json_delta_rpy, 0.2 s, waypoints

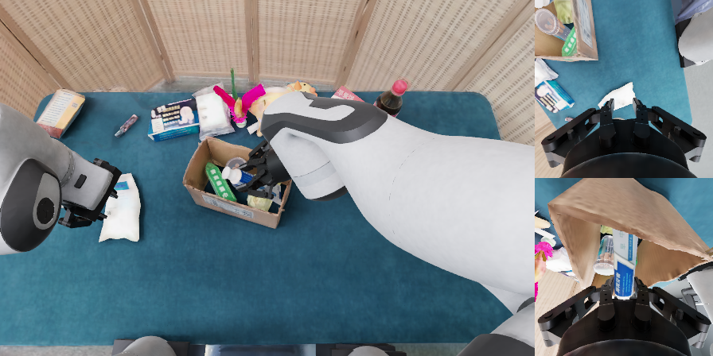R 425 54 148, -3 71 -71, -100 -5 0, 37. L 330 328 216, 0 -1 -100, -96 29 -1, 38. Camera 157 -7 858, 36 1 -93, 4 -100 1

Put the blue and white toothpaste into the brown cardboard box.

{"right": {"position": {"x": 2.2, "y": 0.9, "z": -7.9}, "rotation": {"roll": -0.1, "pitch": -0.1, "yaw": 0.0}, "grip": 0.06}, "left": {"position": {"x": 0.0, "y": -0.1, "z": 0.1}, "rotation": {"roll": -0.1, "pitch": 0.0, "yaw": -0.1}}}
